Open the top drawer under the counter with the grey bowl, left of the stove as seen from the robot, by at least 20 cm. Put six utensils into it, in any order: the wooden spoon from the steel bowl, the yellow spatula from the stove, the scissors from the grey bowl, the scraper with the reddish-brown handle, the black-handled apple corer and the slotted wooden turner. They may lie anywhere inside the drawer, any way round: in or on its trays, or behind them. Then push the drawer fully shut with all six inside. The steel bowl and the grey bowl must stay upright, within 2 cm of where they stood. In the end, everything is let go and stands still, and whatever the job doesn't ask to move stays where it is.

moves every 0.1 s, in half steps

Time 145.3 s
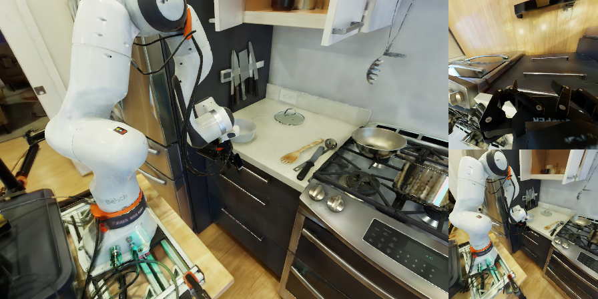C535 R508664435535593489444530577086e454506400

R495500486494502502500
R499504488494502502500
R499504490
R501504490
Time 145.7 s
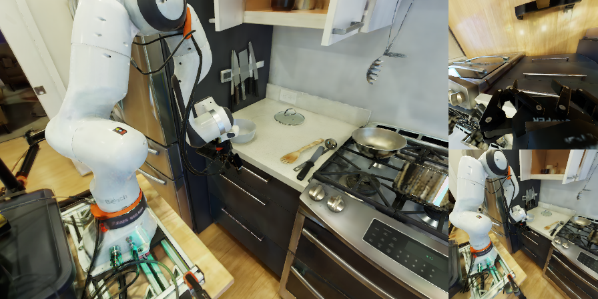C535 R507664434534593487444531577086e454506399

R500502492
R502502494
hold
hold
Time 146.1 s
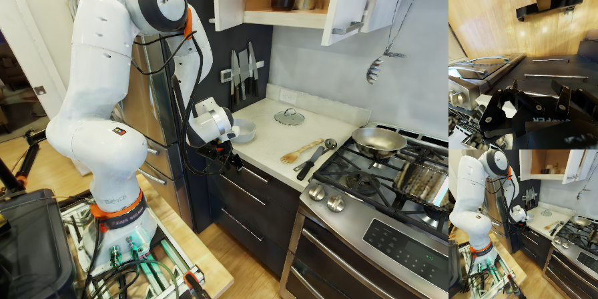C535 R507665433534593486444532577086e454506399

hold
hold
hold
hold
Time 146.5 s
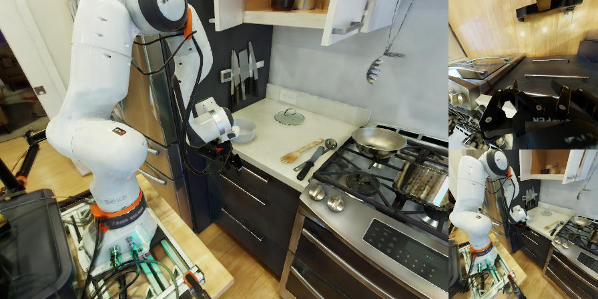C535 R507665433534593486444532577086e454506399

hold
hold
hold
hold
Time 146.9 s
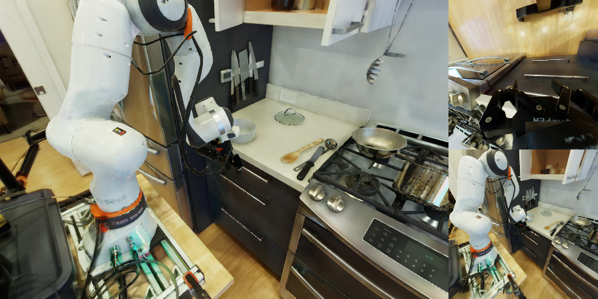C535 R507665433534593486444532577086e454506399

hold
hold
hold
hold
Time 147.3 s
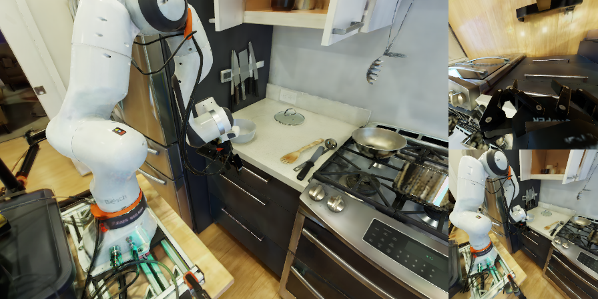C535 R507665433534593486444532577086e454506399

done
